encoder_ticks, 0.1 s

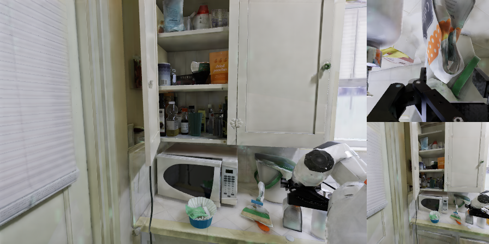R joints 17 -33 -80 -153 -146 157 118, 306 -395 173, 46 -62 -63, 80 60 0, 62. Camera -78 423 561, 85 -52 -11, -52 -85 0
2238,1677,1138,302,386,3833,3396,62

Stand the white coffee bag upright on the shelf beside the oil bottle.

2295,1656,1079,315,349,3808,3409,62
